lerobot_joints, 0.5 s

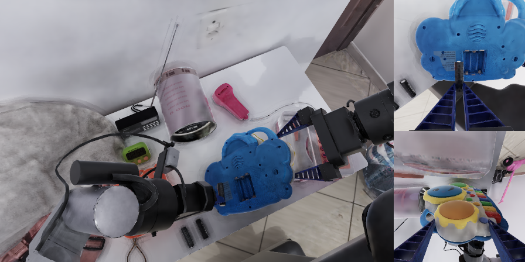R joints -76 -100 58 -143 -120 34 66, 264 -48 162, 15 69 -71, -98 21 0, 88. L joints 97 119 105 -125 145 57 74, 242 121 132, -11 -70 -71, -14 -69 71, 13. Camera 186 199 746, 33 -15 -93, -42 -91 0
{"right_j1.pos": -76.4, "right_j2.pos": -99.8, "right_j3.pos": 58.4, "right_j4.pos": -142.9, "right_j5.pos": -120.5, "right_j6.pos": 33.7, "right_j7.pos": 66.2, "right_grip.pos": 85, "left_j1.pos": 96.7, "left_j2.pos": 118.9, "left_j3.pos": 104.8, "left_j4.pos": -124.9, "left_j5.pos": 145.4, "left_j6.pos": 57.1, "left_j7.pos": 74.2, "left_grip.pos": 13}

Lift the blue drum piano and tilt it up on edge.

{"right_j1.pos": -76.4, "right_j2.pos": -99.8, "right_j3.pos": 58.4, "right_j4.pos": -142.9, "right_j5.pos": -120.5, "right_j6.pos": 33.7, "right_j7.pos": 66.2, "right_grip.pos": 45, "left_j1.pos": 89.3, "left_j2.pos": 130.0, "left_j3.pos": 101.6, "left_j4.pos": -117.4, "left_j5.pos": 147.5, "left_j6.pos": 64.8, "left_j7.pos": 70.6, "left_grip.pos": 0}
